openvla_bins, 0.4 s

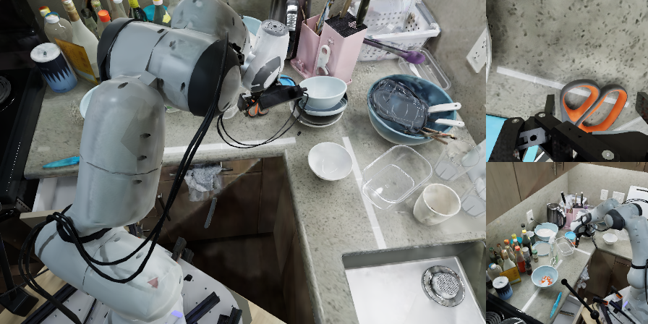R 51 -171 1143, -8 47 88, -90 35 -26, 88. Camera 880, 0 -54 -84

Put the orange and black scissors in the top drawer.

127 130 129 128 128 128 255
